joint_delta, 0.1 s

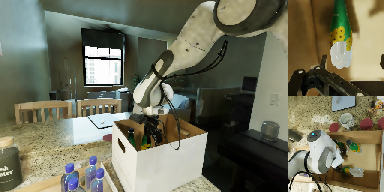R joints 29 25 -19 -118 13 131 96, 532 110 159, -17 -1 -98, 98 -6 -17, 88. Camera -7 479 549, 86 -48 -19, -48 -87 4

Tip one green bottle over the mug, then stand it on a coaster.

R490515515457516555464500
